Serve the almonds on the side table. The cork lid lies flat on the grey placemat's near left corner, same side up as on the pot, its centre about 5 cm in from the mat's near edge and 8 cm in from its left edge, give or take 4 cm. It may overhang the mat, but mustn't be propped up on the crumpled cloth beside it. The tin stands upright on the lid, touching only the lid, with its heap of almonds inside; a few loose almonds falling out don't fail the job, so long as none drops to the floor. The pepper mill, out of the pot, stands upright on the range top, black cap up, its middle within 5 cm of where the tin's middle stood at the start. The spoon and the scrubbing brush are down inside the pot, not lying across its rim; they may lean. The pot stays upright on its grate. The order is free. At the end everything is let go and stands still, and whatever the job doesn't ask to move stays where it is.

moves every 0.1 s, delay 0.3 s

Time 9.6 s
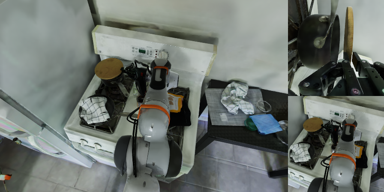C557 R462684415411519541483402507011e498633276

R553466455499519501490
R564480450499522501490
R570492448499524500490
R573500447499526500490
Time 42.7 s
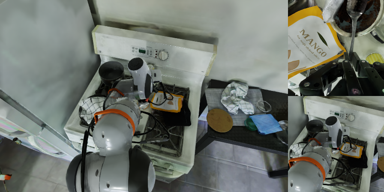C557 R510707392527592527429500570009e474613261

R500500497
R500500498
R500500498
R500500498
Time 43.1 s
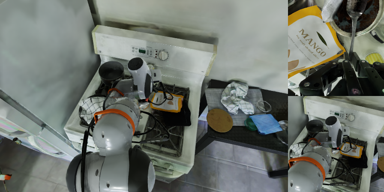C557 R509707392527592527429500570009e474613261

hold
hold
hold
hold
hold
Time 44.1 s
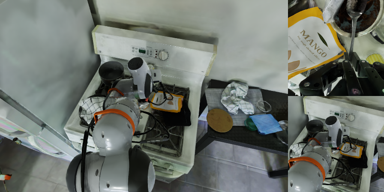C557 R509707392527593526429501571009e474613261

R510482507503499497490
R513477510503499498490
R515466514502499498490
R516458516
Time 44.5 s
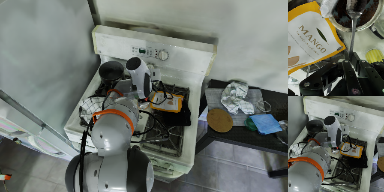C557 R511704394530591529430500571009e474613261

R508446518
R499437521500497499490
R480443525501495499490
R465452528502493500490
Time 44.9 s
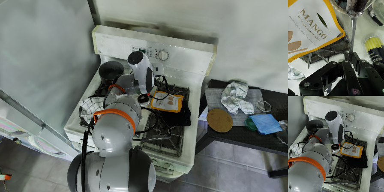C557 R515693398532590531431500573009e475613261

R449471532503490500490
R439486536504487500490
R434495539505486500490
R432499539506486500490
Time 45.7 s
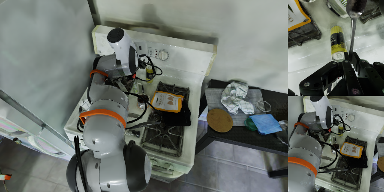C557 R486674413524588541421493561009e471618266

R432495543509485500490
R434497543509485499490
R447508538509488499490
R460518532508490498490
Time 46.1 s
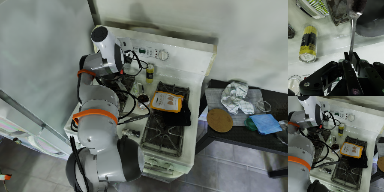C557 R465672423517585550414489550009e467626271

R478532525508493498490
R490539520508495497490
R496544514507497497490
R500546508506498497490
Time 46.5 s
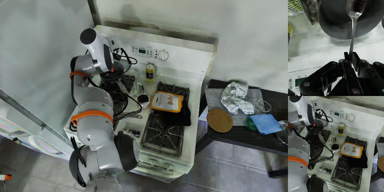C557 R451676431513582556410486541009e464636277

R501539504505499497490
R501533501504500497490
R501525499503500497490
R500521499503500497490
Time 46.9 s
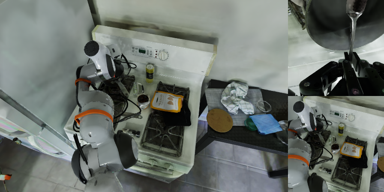C557 R450690435512579560409484539009e463641279

R500512499503499497490
R501506499503499497490
R501502499503499497490
R501499499503499497490
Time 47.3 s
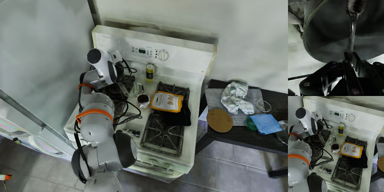C557 R450698435513578561409484539009e463642279

R500499499502500497520
R500499498502500497520
R500499498502500498520
R500500498501500499511
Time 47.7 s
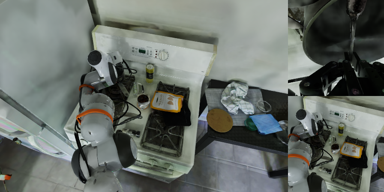C557 R451698436513578562409485539010e462642279

R501500497
R501499497
R501498498
R500498498
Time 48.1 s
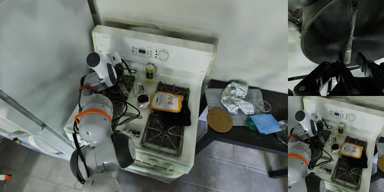C557 R450699436514576563409486538030e462642278

hold
hold
hold
hold
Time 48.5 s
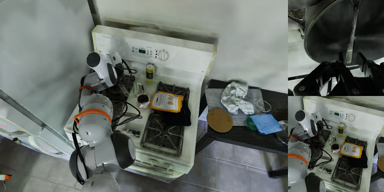C557 R451698435514576563409486538030e462641278

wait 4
R499489496
R498477491
R499468485499498500500
R500463480498497500500
R515472466491488500514
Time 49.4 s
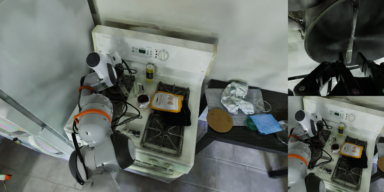C557 R451697435514576563409486538030e462638277

R529483454484478501514
R542492445479470502526
R549495441477465503517
R548498442479467503524
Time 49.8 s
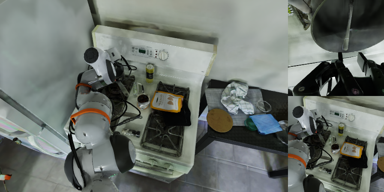C557 R452688429510579561406488532041e465630273

R544502446482469504518
R540511454486476504515
R539518462490481504506
R540523468493486504510
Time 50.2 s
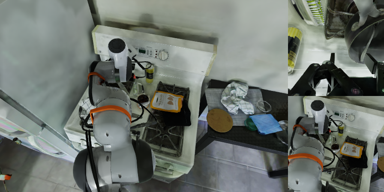C557 R469687414494590542401491505068e478619268

R541525471495488503505
R542524472495490503510
R543522472496491504505
R529512480497493504500
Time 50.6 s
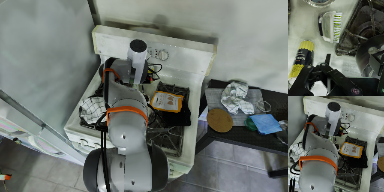C557 R482694404487594532401489491079e485615265

R516503488499495504500
R504496495500497503500
R497493498501497503500
R498493499501498503500
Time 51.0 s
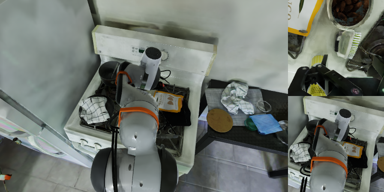C557 R493701397485595526402489485084e489614263

R500494500501498503500
R502496500501499503500
R503498500
R502499500
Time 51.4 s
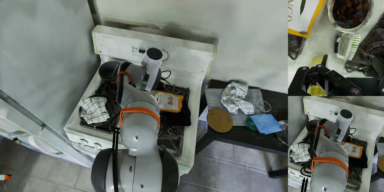C557 R492700396483595527402487483084e490614263

hold
hold
hold
hold
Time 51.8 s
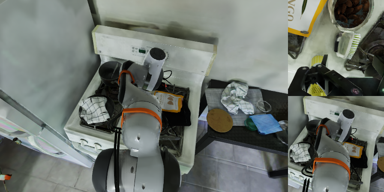C557 R493699396481594527403486483084e490613262

hold
hold
hold
R497513506495501498500
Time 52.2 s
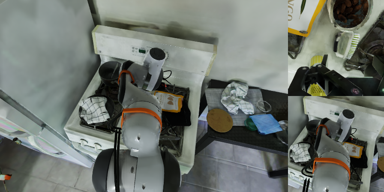C557 R493699396481594527403485483084e490614263

R494526511489502497500
R491537518486503496500
R491545527485504494500
R493549530488504494500
R496549529492504493500
R499546526496504494500
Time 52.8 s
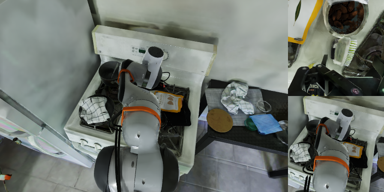C557 R489706395480597515403483485084e490619268

R500541521498503494500
R501532517499502495500
R502526515500502495500
R503519514501502495500
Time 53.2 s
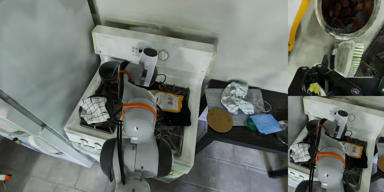C557 R487719399482598508402483487084e489631276

R503515513501502495500
R503511513502502495500
R503508513502502495500
R503507513502502495500
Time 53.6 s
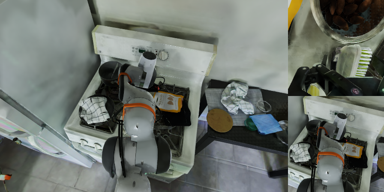C557 R486725400482598507402483487084e489635278

R503506512502502495500
R503506512502502495460
R503506511502502495460
R503506509501502495460
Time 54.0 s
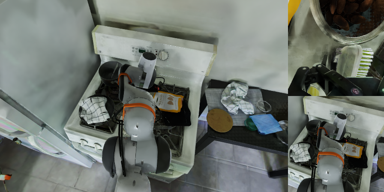C557 R486725400482598507402483487084e489635279

R502504506501502497460
R502504504500501498460
R503504503500501498460
R503504503500501498460
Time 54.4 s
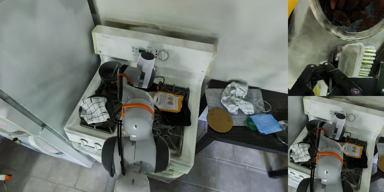C557 R486726402485598508402486488067e488636279

R503504502
R502504502
R502504501
R501504500
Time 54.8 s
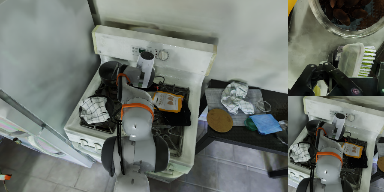C557 R487726402486599509402487489067e488637279

R501504500
R501504499
R501504499
R501489499
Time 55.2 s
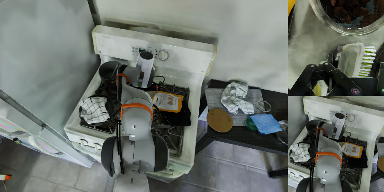C557 R487726403487599509401488489067e488637279

R501475500
R500461500
R499448499
R494437497501501500490
R490431493502502500490
R483427490505505499490
R477426488506506498490
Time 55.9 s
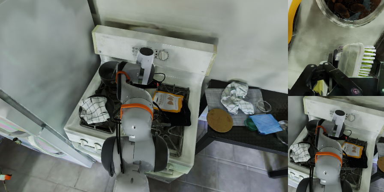C557 R488717405488599510401489490067e487636279

R467435491509509497490
R459445497512511496490
R451458505515514495490
R447468510516515494490
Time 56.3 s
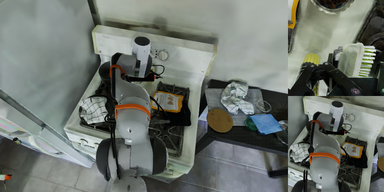C557 R482698407491598518400492495067e484629275

R446479513515514495490
R448486515514513496490
R453495516511511497490
R458502519510509498490
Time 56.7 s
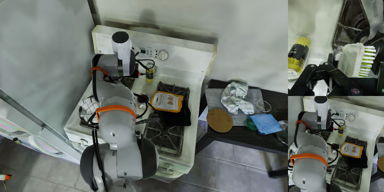C557 R465688413502594535400498509067e476624271

R461508523508507498490
R462510527508506498490
R474512523506504499490
R484513518504503500490
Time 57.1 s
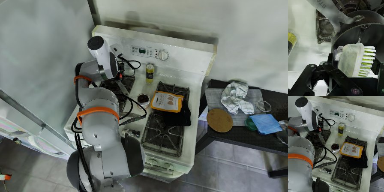C557 R450689418509590543402501519067e467627272

R496514512503501500490
R503513508
R505513505
R504513502
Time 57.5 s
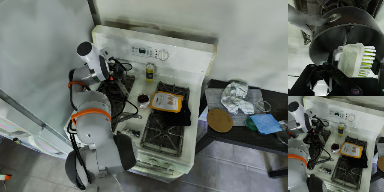C557 R442696423512588546402501522067e463635276

R503514500
R503516498
R503509497
R504503497
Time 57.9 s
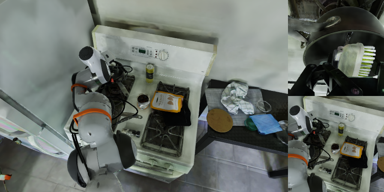C557 R442702425512587548402502522067e462638277

R504497496
R504497495
R504497495499501501514
R504497495499501501510
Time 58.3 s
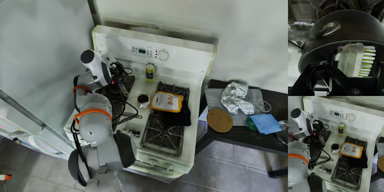C557 R442706425512587548402501522067e462640278

R504497495499501501510
R503497495499500501505
R503496496
R503496496
